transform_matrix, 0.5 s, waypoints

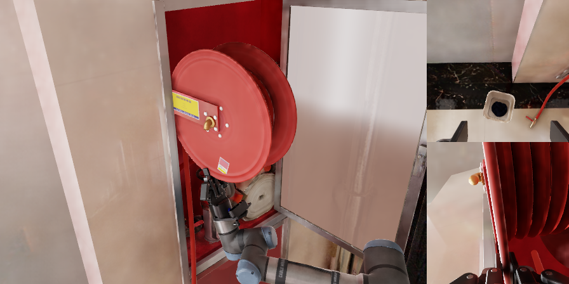R 546 -155 1447, 40 4 92, 24 -97 -6, 11. L 366 344 1039, 45 -1 -89, -2 -100 0, 87. Camera -286 477 2069, 70 -56 -44, -64 -77 -4
right matrix: -0.887 0.237 0.395 0.546 -0.243 -0.969 0.038 -0.155 0.392 -0.062 0.918 1.447; gripper: 0.011
left matrix: 0.891 -0.019 0.453 0.366 -0.017 -1.000 -0.010 0.344 0.453 0.001 -0.892 1.039; gripper: 0.087

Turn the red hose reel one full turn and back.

right matrix: -0.896 0.138 0.422 0.490 -0.132 -0.990 0.044 -0.162 0.424 -0.017 0.906 1.444; gripper: 0.036
